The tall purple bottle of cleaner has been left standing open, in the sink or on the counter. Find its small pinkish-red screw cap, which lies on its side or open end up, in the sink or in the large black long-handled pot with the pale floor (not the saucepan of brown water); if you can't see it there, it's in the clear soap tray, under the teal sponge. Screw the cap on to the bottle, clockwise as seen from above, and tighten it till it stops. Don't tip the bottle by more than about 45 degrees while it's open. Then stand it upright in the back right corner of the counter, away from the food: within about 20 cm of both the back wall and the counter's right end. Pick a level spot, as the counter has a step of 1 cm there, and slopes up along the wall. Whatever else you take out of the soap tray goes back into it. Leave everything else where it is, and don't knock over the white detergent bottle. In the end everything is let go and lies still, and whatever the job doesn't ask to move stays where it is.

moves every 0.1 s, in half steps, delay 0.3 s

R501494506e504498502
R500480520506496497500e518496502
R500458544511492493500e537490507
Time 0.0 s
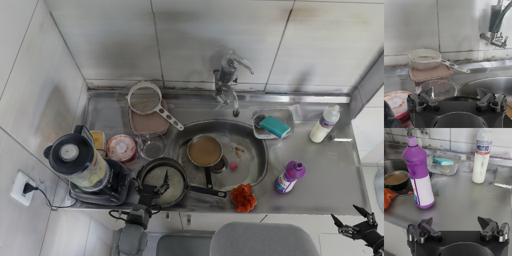C564 R627792315472560575594501534090e589771193 L460790355516527595598502483090e432770197

R496440563513490491500e557482513
R487420580517486488500e576474517
R474404593521484486500e591466524
R459394600521480486500e601454531
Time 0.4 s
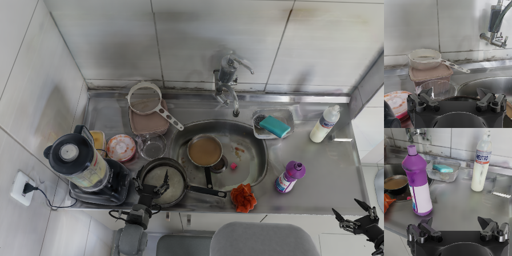C564 R627786321472556578593497536090e595770194 L460790355516527595598502483090e432770197

R439386604521478488500e612442542
R423384604521476490500e615430550
R401388598517476492500e616418560
R388398591514476495500e613404570
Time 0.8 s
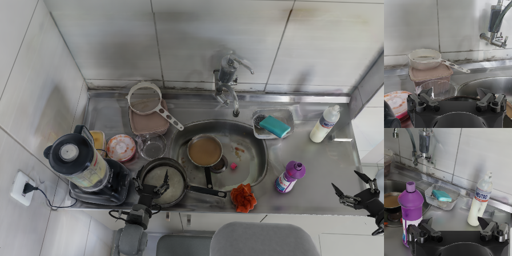C564 R620762344466544583588483545090e615760201 L460790355516527595598502483090e432770197

R371412580508476497500e606392581
R366432571502478498500e595380590
R361454557496480496500e581370595
R364476547492484497500e566364600
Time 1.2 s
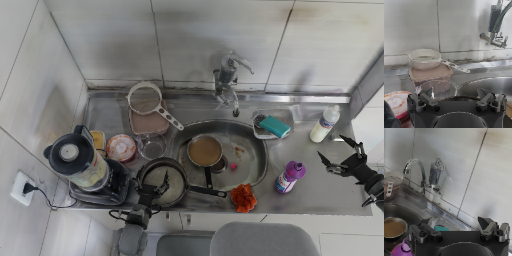C564 R602742361456535583581477553090e634745211 L460790355516527595598502483090e432770197

R371502536486488495500e548360604
R382528525479492492500e530360606
R397548516477496488500e512362605
R412566506476500484500e495368603
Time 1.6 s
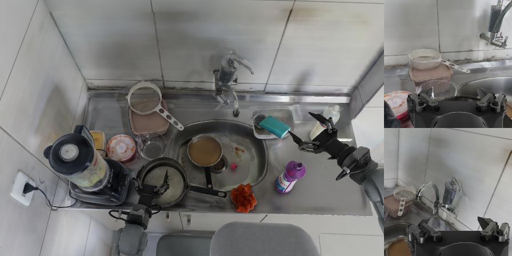C564 R576732373447536577576480561090e649721230 L460790355516527595598502483090e432770197

R436574498476504480500e481372596
R457576492476506478500e470380589
R477578488478508476500e461392582
R492576483480510476500e456406572
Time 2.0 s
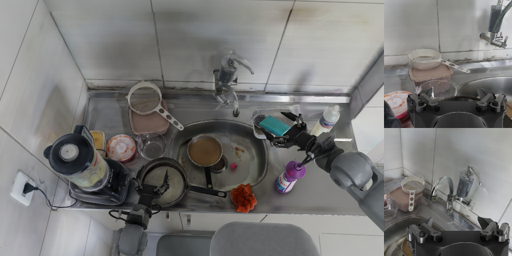C564 R559742377451551571577486563090e651695250 L460790355516527595598502483090e432770197

R502568480482510476500e454418563
R510558481486508477500e457432552
R514546483488506481500e462448540
R513534485491506487500e471462529
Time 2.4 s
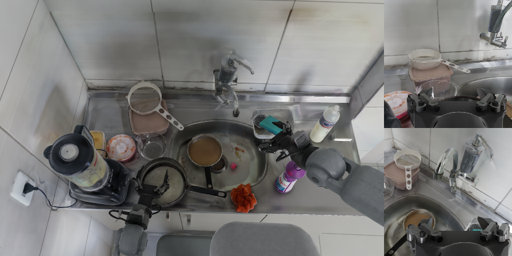C564 R556757375466568565580484558090e644675265 L460790355516527595598502483090e432770197

R507518491495502490500e482478518
R502508496e493490507
R502504498
hold
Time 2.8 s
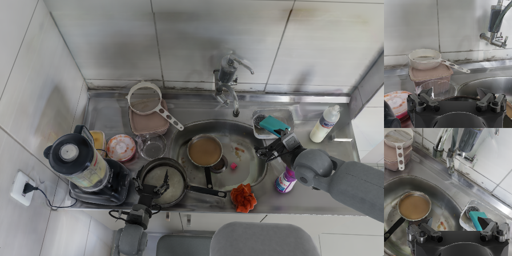C564 R559765372478576561581480555090e637665272 L460790355516527595598502483090e432770197

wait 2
R490528501498498496491
R480554502493498495491
R470582501489494491481
R464596503489492489485
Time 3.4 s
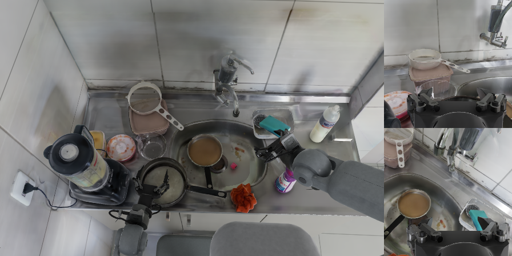C564 R558767372479577560580478556089e635664275 L460790355516527595598502483090e432770197

R460610504485492487479e424508608
R458618504483492488485e418520608
R462618505483490486484
R466622503480488484491
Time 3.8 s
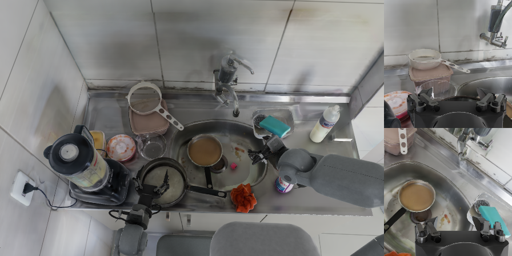C564 R553783373482582555577478560068e626665290 L460790355516527595598502483090e432770197

R470622507478488482494
R475622508476486480500
R477614512478486480500
R479608514480488482500e393556562
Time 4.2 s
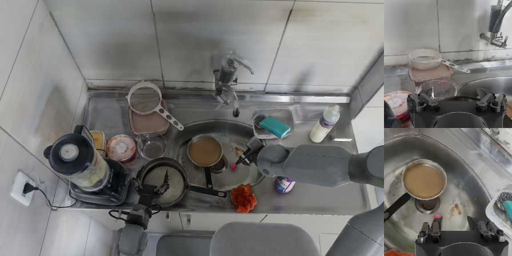C564 R547806374488590542571478567050e610671309 L460790355516527595598502483090e432770197

R481592510483490486500e406550547
R489578507485490485500
R492542505493494493500
R494514503
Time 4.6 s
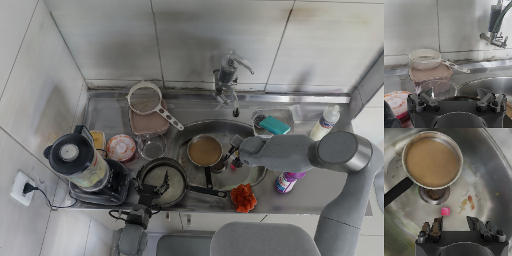C564 R543829376497596526562481576049e592682322 L460790355516527595598502483090e432770197

hold
hold
hold
R500524500498506502500
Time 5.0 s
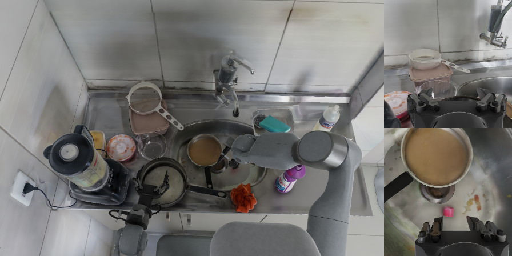C564 R542836377500598522559482579049e584688326 L460790355516527595598502483090e432770197

R498546500496510504500
R498562498496512504500
R496568498496512504500
R496560498498508502500
R496550498
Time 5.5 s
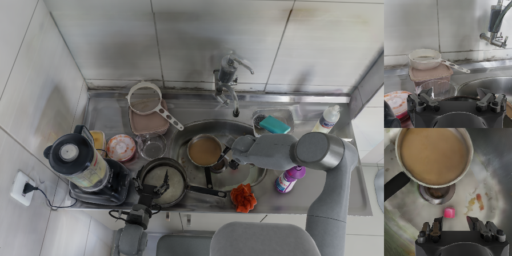C564 R542842377500598521563484576049e583692327 L460790355516527595598502483090e432770197

R496538500
R498532502
R498518502498500500460
R498506500498500500460
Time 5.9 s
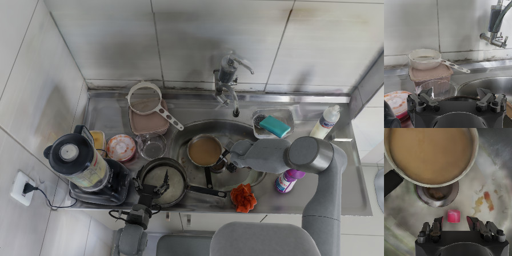C564 R542853377499598520566486573049e581702328 L460790355516527595598502483090e432770197

R500500500500500500464e508504499
R500500498500500500475e510504499
R500500498500502502475
R502500500500500500475
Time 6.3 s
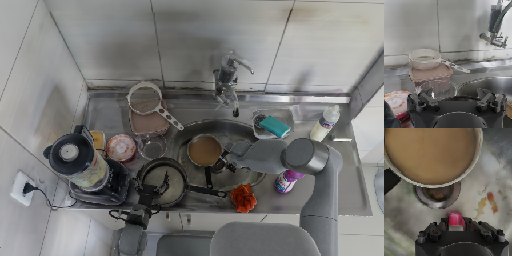C564 R542856378499598519566486574026e580705328 L460790355516527595598502483090e432770197

hold
hold
hold
hold
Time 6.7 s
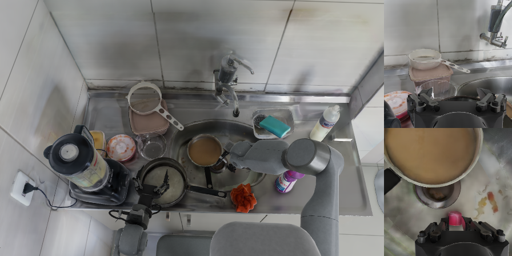C564 R542856378499598519566486573026e581705328 L460790355516527595598502483090e432770197

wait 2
R500468498 L518492500498506496500
R499434494 L536486501493510495500
R498396496504498502490 L555472503491516493493
R497378494506496503490 L568466502491520489493e463512540
R495366488513488505490 L571462503491520489490e460514550
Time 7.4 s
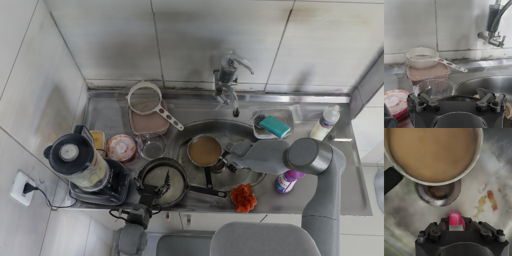C564 R542853376500598519566486574026e583702327 L463790355519529594598500480090e431770198

R493360487519482506490 L572466501489520489494
R488362479525476510490e547382445 L577462503491522489491
R488364479531470511490e550388435 L577462503491522489494e468518571
R491376473535464509490 L575462503489522489491e405488597
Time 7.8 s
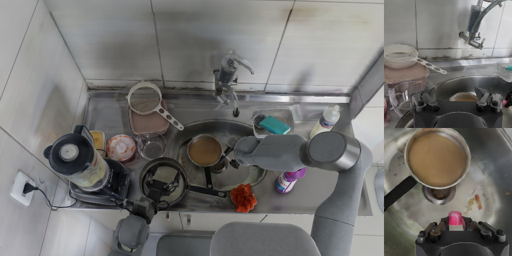C564 R540825374495596527560482578026e592680321 L478784355536536586593488466079e424773209

R487386473539462512490 L573464503489522489494
R487404471541460514490 L572468501491522491491
R489416471541458514490 L574472501489522491494e426466615
R491428471543456514490 L572472501487522491492e437464618
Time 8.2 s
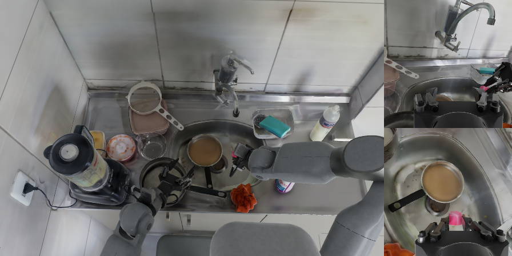C564 R537802371480587545543467584026e602664310 L492778355551538577586477455070e415774224

R492432475546456516490 L569472506489522493494
R494440474541458514490 L569474504491520491492
R496442478539460514490 L565474504489518491494
R499452484533468513490 L553480503489516493494e485472582
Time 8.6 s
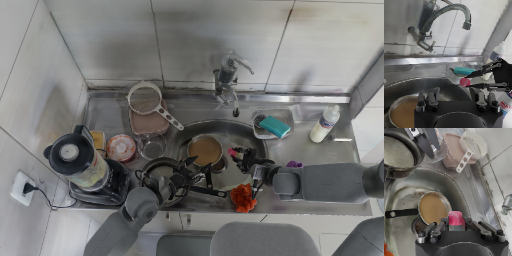C564 R531784367452564560519441579026e614659299 L508771355565540564576466444060e400768246

R503464492527476510490 L541484506493514495500e490474565
R502482496514488505490 L523494506498506498500
R508498503 L504500504
hold
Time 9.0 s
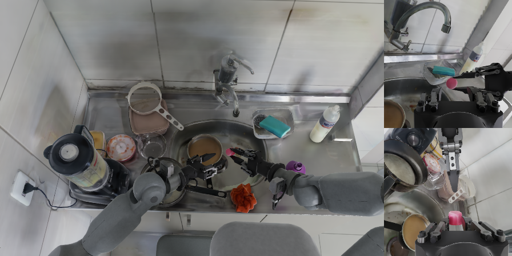C564 R528772362429542557505422562026e622661293 L521766354576539552565456438052e399765263

hold
hold
hold
Re521514486
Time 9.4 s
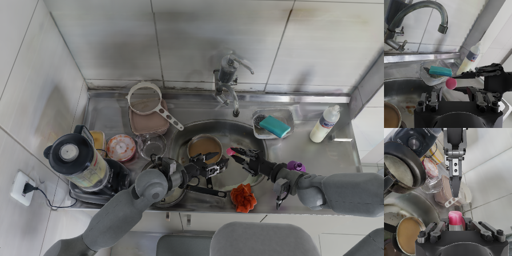C564 R529770362427539557504420560026e625663291 L522765355577539551564456437051e398763266

Re542530472
R500496502e551542465
Re551546461
Re552552457
Re554560453
Re554566449
